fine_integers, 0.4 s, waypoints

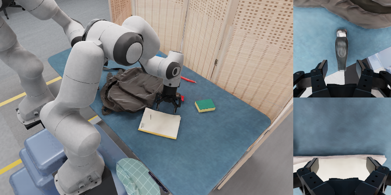R 500 -243 31, -37 -23 -90, 56 -83 -1, 85. L 290 202 105, -26 15 -95, -51 -86 0, 52. Camera -67 -737 942, 44 52 -73, 76 -65 0
50044,-24252,3135,28211,8671,-6510,8489,29029,20216,10547,-29197,8060,4570,5203

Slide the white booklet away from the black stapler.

48642,-25656,997,28463,8014,-6291,8488,28827,20264,10548,-29187,8067,4610,5200
